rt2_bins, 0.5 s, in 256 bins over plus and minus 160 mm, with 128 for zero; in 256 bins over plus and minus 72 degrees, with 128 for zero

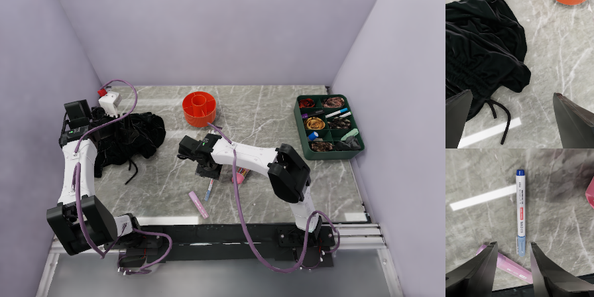R 219 39 80, 32 -7 -94, -27 -96 -1, 36. L 332 335 217, 73 -33 -60, -32 -94 12, 86. Camera -175 11 956, 50 -2 -86, -1 -100 2

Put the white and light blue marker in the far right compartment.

0 128 127 127 128 128 128 146 128 128 128 128 128 128 0
